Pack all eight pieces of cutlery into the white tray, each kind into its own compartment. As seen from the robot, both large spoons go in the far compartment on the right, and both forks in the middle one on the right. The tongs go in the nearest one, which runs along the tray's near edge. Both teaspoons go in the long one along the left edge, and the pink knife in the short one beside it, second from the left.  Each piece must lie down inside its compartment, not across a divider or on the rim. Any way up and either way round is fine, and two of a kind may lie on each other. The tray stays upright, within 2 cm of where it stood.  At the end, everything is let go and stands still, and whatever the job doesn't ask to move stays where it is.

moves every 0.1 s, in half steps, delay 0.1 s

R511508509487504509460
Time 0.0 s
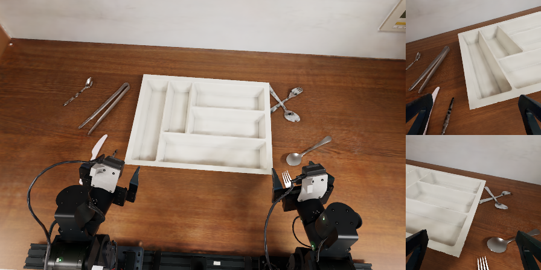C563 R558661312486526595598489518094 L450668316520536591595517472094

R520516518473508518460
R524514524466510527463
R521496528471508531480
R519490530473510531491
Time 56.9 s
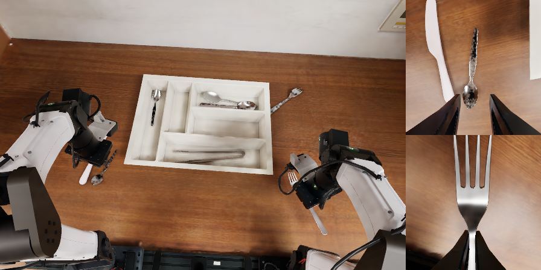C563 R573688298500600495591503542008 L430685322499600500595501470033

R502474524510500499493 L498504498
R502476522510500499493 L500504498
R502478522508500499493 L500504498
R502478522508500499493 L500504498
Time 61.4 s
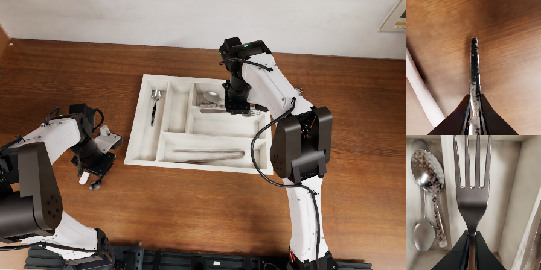C563 R526682363499600502497502400008 L429698318502600492593496463011

R495564486490506497493 L495424533514500503491
R497566484490502497493 L495424531514500503491
R498560480488502495493 L495438535516500505491
R498564480488500495493 L497454530514500503491
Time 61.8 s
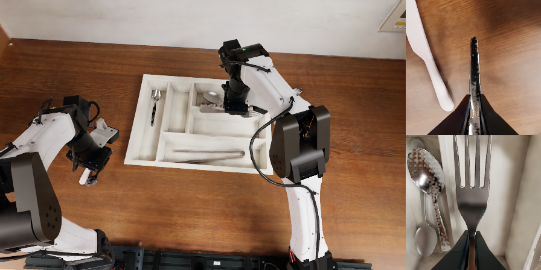C563 R525685364498600503494503400008 L429691320501600494593496463011

R498566482488500495493 L496466526512500503490
R500568480488500495493 L496468524512500503491
R500566478488500495493 L496470524512500503491
R500564478488500495493 L496470524512500503491
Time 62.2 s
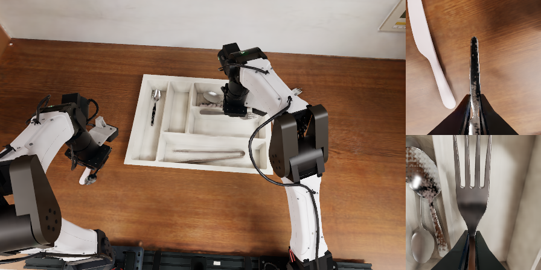C563 R525688364499600503494503400008 L429689320501600495593497463011

R500562480488500495493 L498474520510500503491
R500564480488500495493 L499484512506500501491
R500564480490500495493 L500494504
R500558478490500497493
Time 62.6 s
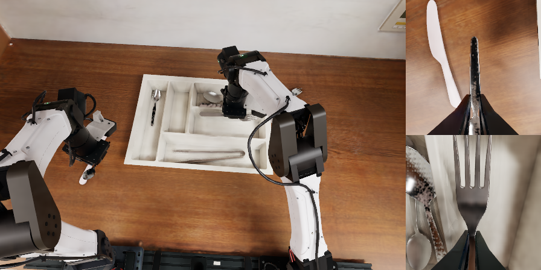C563 R525691364499600503494503400008 L428686323500600500593500463011

R502552476488500495493
R500544478488500495493
R500542480490500497493
R500542480490500497493
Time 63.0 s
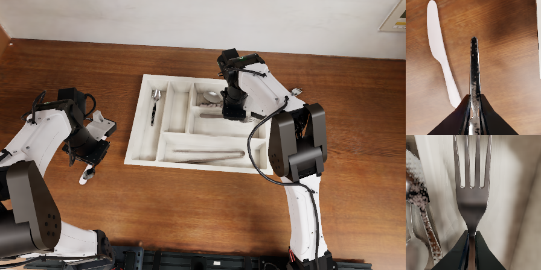C563 R525692364499600503494503400008 L428686323500600500593500463011

R500542480490500497493
R499536484490500497493
R499524488494500499493
R499510494
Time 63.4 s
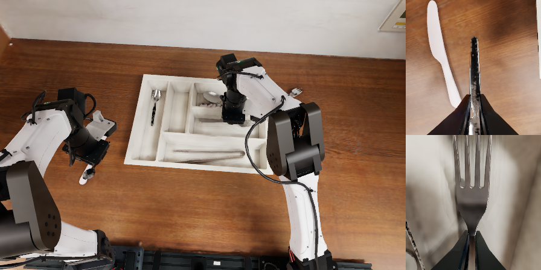C563 R525697362500600498494498400008 L428686323500600500593500463011

hold
R498496502
R498496502
R498496502
R498496502
R498496502
R498496502
R500496502
R500496502
R500496502
R500496502
R500496502
R500496502
R500496502
R500496502
R498496502
R500496502
R500496502500500500515 L515482511500496500491
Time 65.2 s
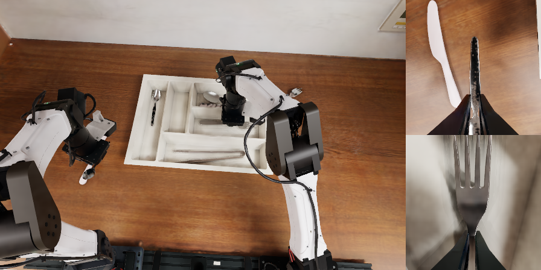C563 R525698361500600497494497400008 L428686323500600500593500463011

R500496502500500500515 L528464524500490500491
R500496502502500500511 L546458544502484500491
R498496504 L557464553502480500491
R500496502 L544486538498482500491
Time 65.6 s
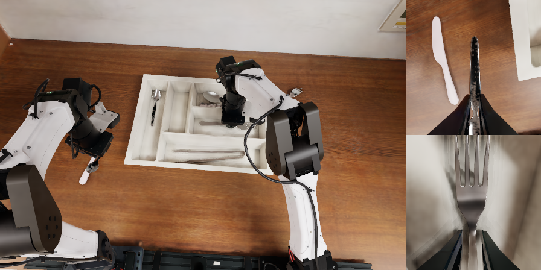C563 R525698361500600497494497400021 L433679327500600502594500466011

R500470502 L547500536494480501491
R500444502 L554506539492478501491
R499448506 L543508532494484501491
R503436512506496501513 L539512531494482501491
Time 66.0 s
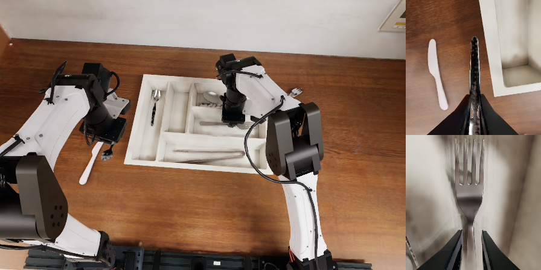C563 R525695361501600497494497400021 L442675334501600502596500473011

R513422511506490499513 L541514531494482501491
R513422515508490501507 L541516533496486500491
R534432527512480501500 L541522531494486501491
R557442533512472501500 L543524534494484501491
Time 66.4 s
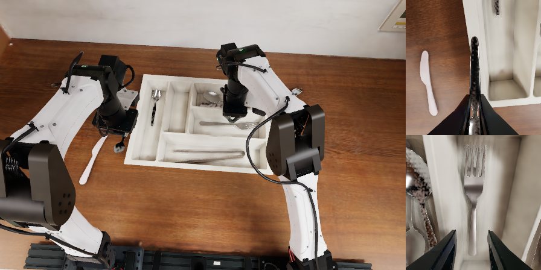C563 R525686362500600497498497400034 L448675340501600502598500480011

R559454529510476499500 L536524527494486501491
R569462532510472499500 L536532525492486501491
R573468534512466497500 L538536527494486501491
R556474525510472497500 L530536521494490503491
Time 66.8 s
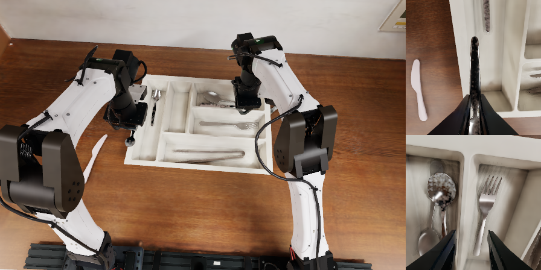C563 R534681367499600501509501400034 L454676345501600502599499487011

R565478528510470497500 L527544516492490503491
R569478532512468497500 L524550520496488502491
R576480538514464497500 L522562520496490502491
R580484541514464495500 L515568511494492503491
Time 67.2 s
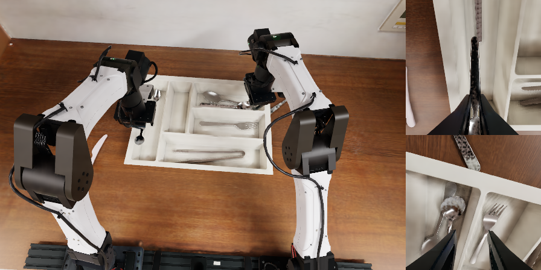C563 R544680370499600503522503402034 L459681348501600501600499492011

R576488540512466495500 L506570501492496503491
R570494538510466495500 L501572492490498503491
R565510532508468495500 L498574480488500503491
R563528529503468494500 L498574476486500503491
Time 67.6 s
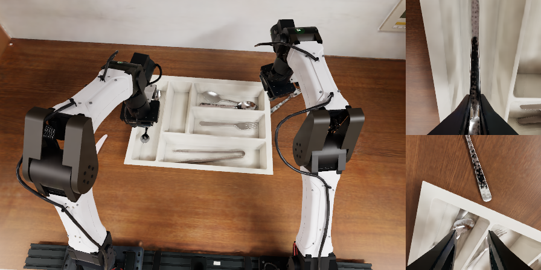C563 R555675376499599511536511407034 L460686352502600504600498495011

R558540523499470494500 L498570476488502503491
R554542523498472496500 L498568478488502503491
R548538522500474496500 L498562476486502503491
R544536520500476496500 L498558476486502505491
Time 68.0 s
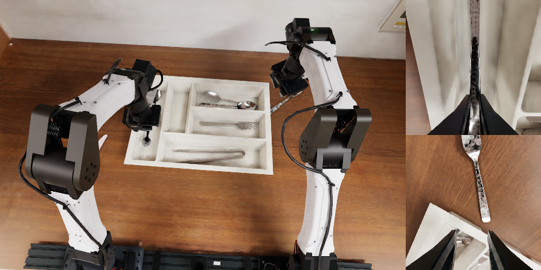C563 R564677380500599514547512413034 L461691352502600504600498495011

R529530514500482498500 L498552476488502503491
R527532514500484498500 L498546478488502503491
R527534514498486498500 L498542476488502503491
R527536510496488498500 L498540478488502503491
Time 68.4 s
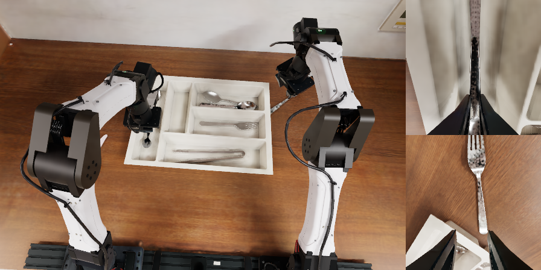C563 R568678383500599516555513417034 L461694351502600504600498495011

R525536508496490500500 L498538478488502503491
R523534506496490500500 L498538478488502503491
R523530508498492500500 L498532480490502503491
R523530508498492500500 L499518490
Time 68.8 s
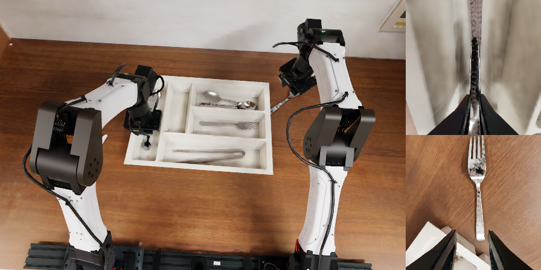C563 R571680384500599516559513420034 L460697349501600500600499495011

R523532510498492500500 L500506498
R519530508498494500500
R514530505
R510528503
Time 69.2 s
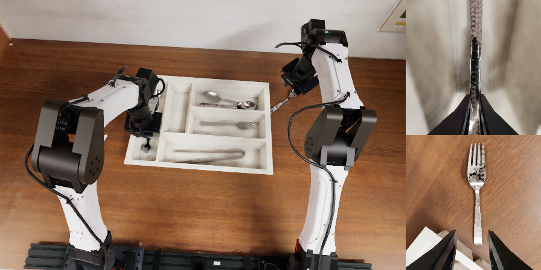C563 R573680385500599517561514422034 L460698349501600498600499494011

R510528501
R510528499
R510528499
R508526499
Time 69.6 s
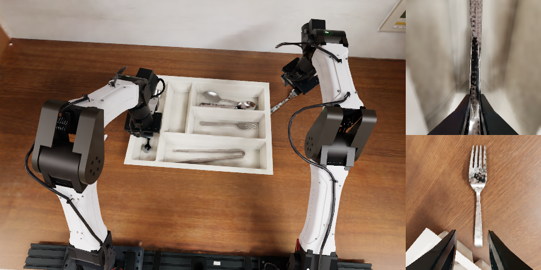C563 R574681385500598518561514422034 L460698349501600498600499494011

R504520500
R500510500
hold
hold
